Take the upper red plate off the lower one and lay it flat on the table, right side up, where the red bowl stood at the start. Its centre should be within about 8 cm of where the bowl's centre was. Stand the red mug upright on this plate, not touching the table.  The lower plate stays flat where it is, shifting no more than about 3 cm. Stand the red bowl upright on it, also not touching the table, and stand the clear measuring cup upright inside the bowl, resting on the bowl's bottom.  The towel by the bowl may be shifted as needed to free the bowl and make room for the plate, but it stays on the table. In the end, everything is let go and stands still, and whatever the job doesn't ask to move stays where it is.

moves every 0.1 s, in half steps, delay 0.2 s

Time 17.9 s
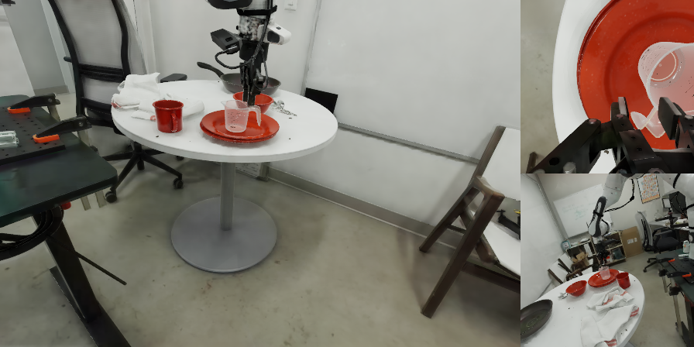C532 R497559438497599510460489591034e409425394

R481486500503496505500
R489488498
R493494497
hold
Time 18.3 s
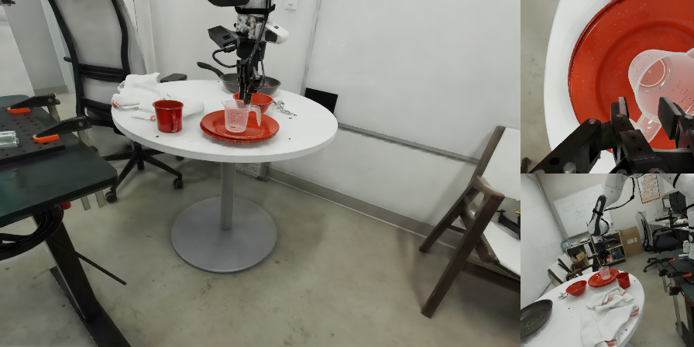C532 R494557439494599512459487590034e408424393

hold
R501504502
R504504502
R504504502
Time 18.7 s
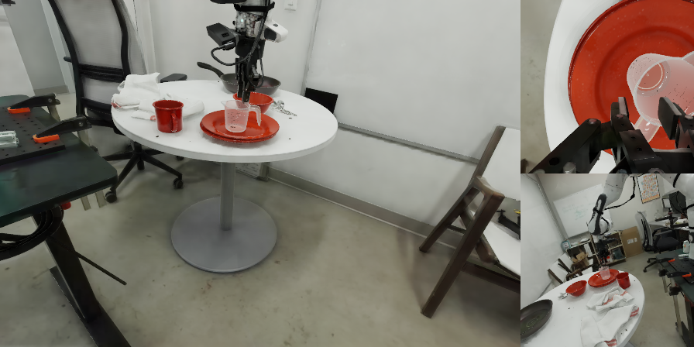C532 R493556438494599512458486590034e408424393

R506502501
R506502501
R506502501
R506502501
R506502501
R502524503
R501546504
R501560504
R502568506
R506560508
R508550509
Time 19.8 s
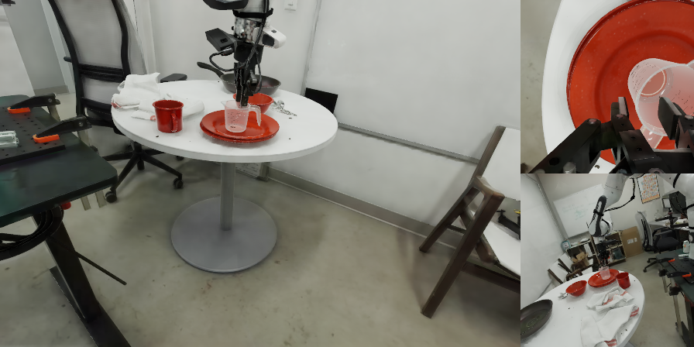C532 R492562438493599512459486590034e409426393

R511532509
R514520510
R514510510
R513508508
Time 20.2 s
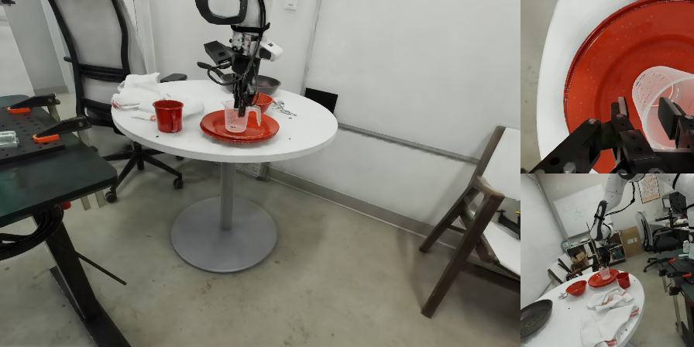C532 R491567438492599512459486590034e411428394

R513506508
R512508507
R509508506
R506508506
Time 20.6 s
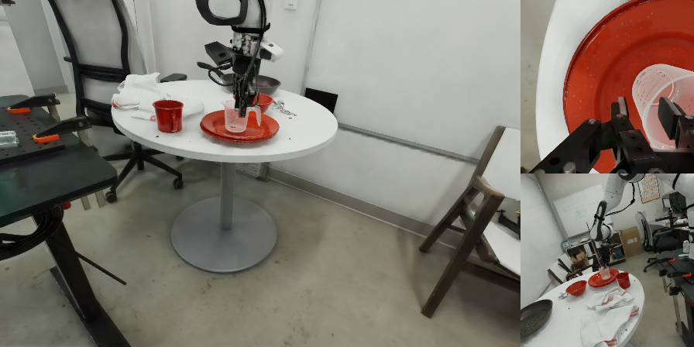C532 R492567438493599512459486590034e412429394

R504504502
hold
hold
hold
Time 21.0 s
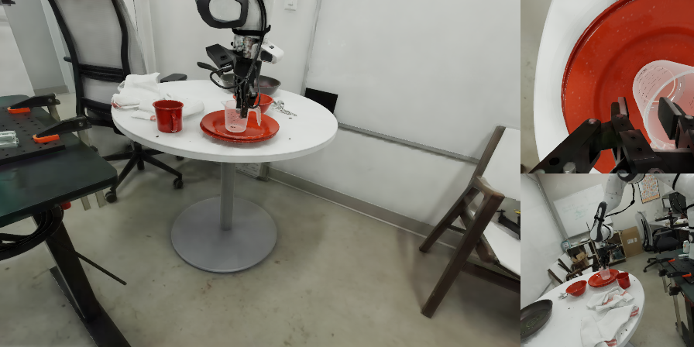C532 R493568439494599512458486590034e412430395

hold
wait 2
R497498499497500499466
R497498499497500499466
R497498499497500499469
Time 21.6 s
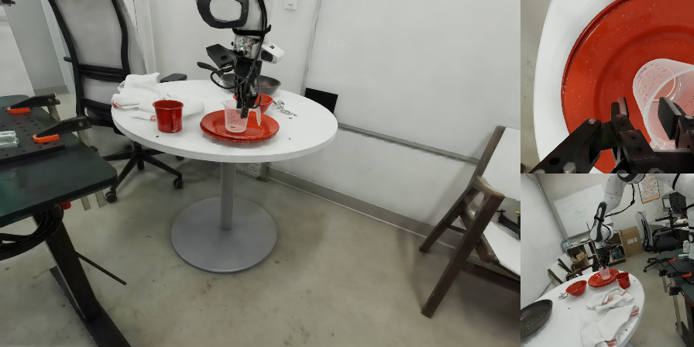C532 R493568439494599512458486590031e412430395

R498498497497500499478
R499498496497500499487
R500498493
R500486493
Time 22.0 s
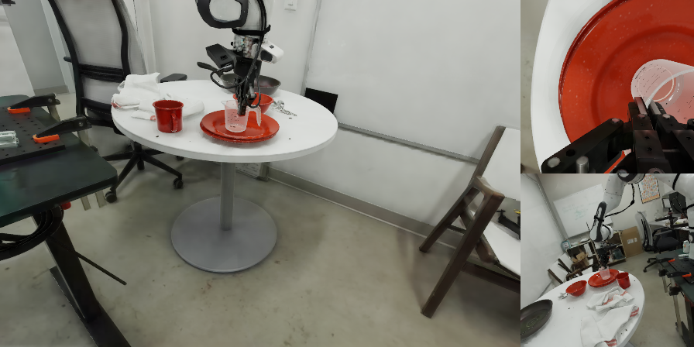C532 R492568440494599512458486590004e412430395

R499472496
R499444506500506500497
R497418517500510500497
R493404558499530503497
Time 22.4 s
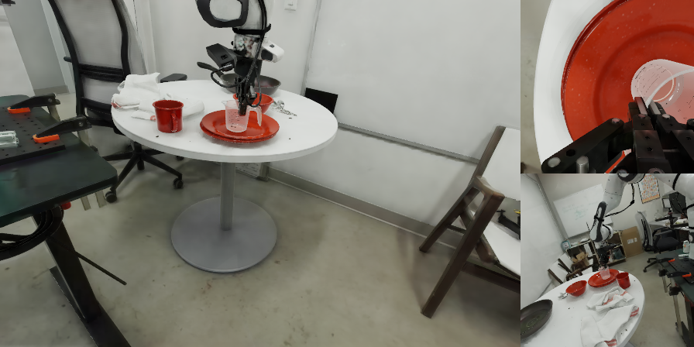C532 R494567440495599512458487590003e411429396

R488402594498548504497
R488424630499562506497
R488450649499570506497
R493476656501576504497
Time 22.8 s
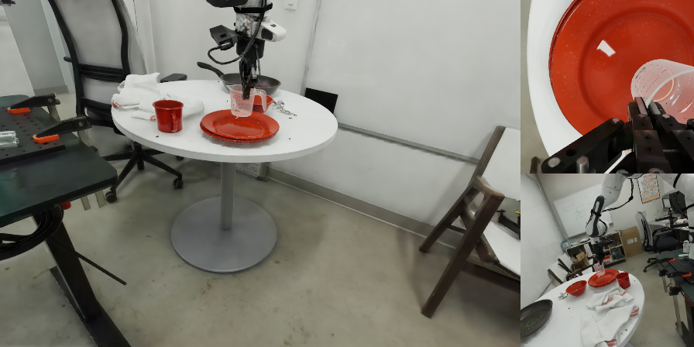C532 R495554451499599513475487596003e406426399

R501492653499578506497
R510504652499580506497
R515510653499580506497
R520518650501578504497
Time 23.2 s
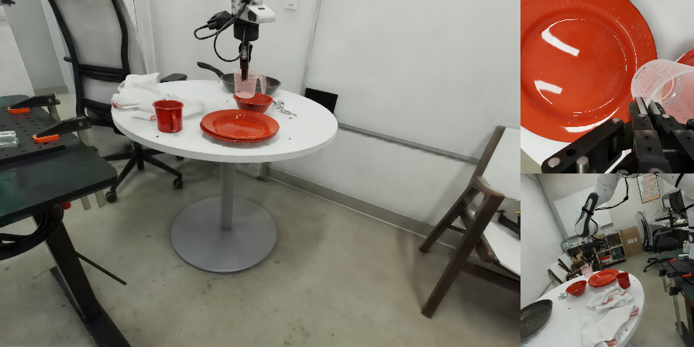C532 R492548472503599514507486599003e402427408

R521524647501574504497
R520538617498560504497
R521550589498548504497
R521544551498530504497
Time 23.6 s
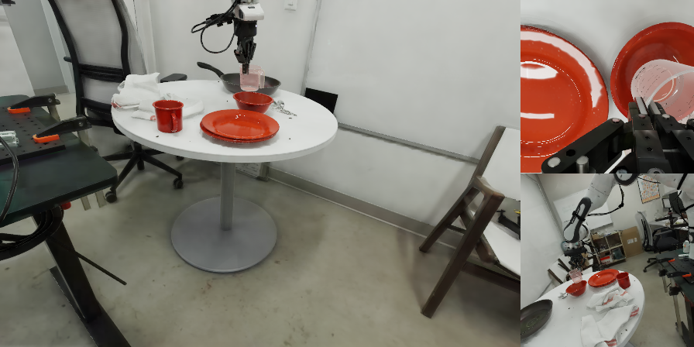C532 R492549496508599512545486588003e400438420

R520534523501520504497
R518520505501512504497
R513510498499508506497
R509504499499506506497
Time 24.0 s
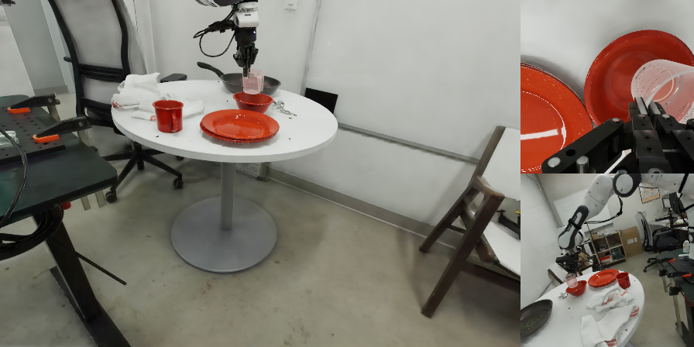C532 R494554503510599511554485583003e400446425

R506506498499506506497
R506508498501504504497
R505508497
R503506498
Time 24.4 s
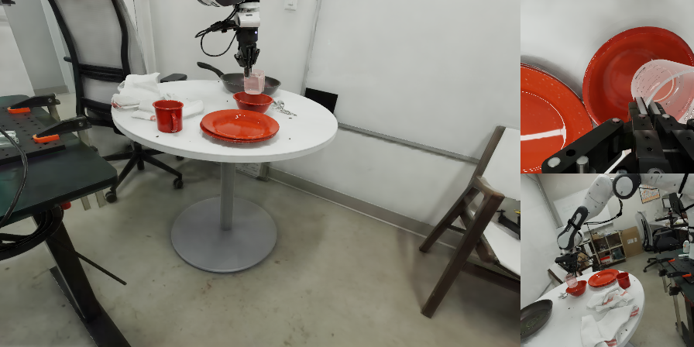C532 R495553503509599510556487582003e401448425

hold
hold
R495498503
R494498502
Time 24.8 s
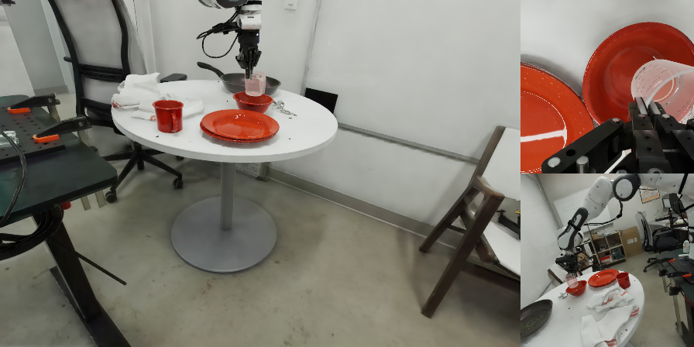C532 R496555502508599510557487581003e402449425

R494498502
R496498501
hold
hold
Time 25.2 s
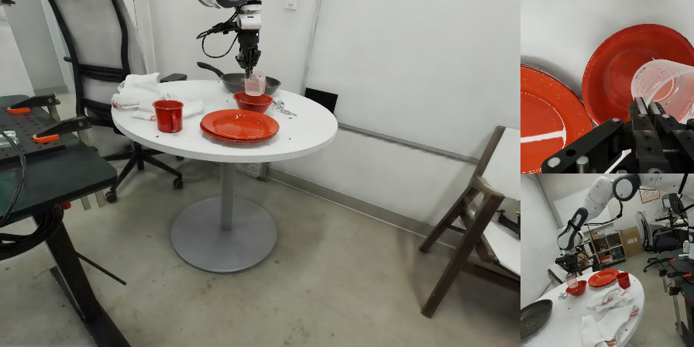C532 R495555503508599510557487581003e402449425

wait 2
R496520493
R491540489
R493564490
R498582494
R503580498
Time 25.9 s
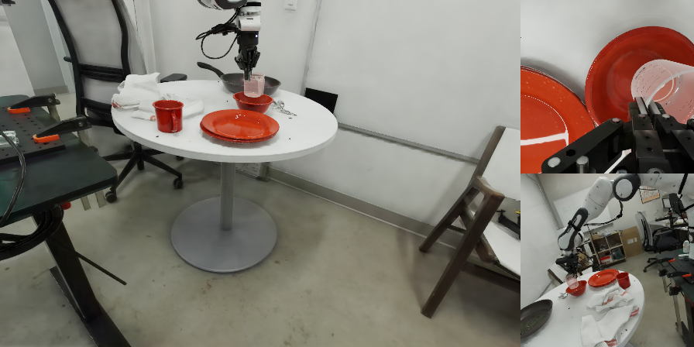C532 R494558502506599510557488581003e402451425

R507572503
R509554506
R511538509
R514522510
